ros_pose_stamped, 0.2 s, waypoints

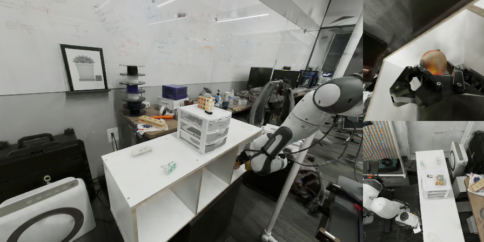R 633 -292 74, 51 -14 -85, 50 85 16, 68. Camera 267 523 687, 70 -60 -38, -63 -77 6
pose: {position: {x: 0.6329, y: -0.2916, z: 0.0739}, orientation: {x: 0.270, y: 0.924, z: 0.005, w: 0.272}}
gripper: {position: 0.0683}

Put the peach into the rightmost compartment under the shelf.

pose: {position: {x: 0.6632, y: -0.3040, z: 0.0467}, orientation: {x: 0.266, y: 0.915, z: 0.010, w: 0.303}}
gripper: {position: 0.0878}
